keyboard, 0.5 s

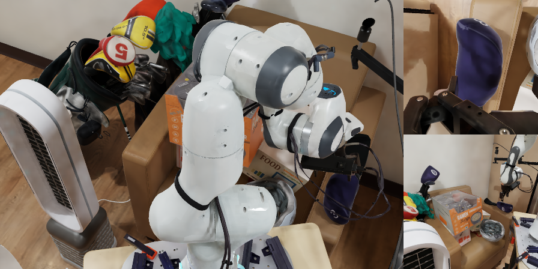R 378 1147 738, 25 96 -9, -91 26 33, 88. Camera 1306, 0 79 61, 100 0 0

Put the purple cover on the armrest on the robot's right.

> x1
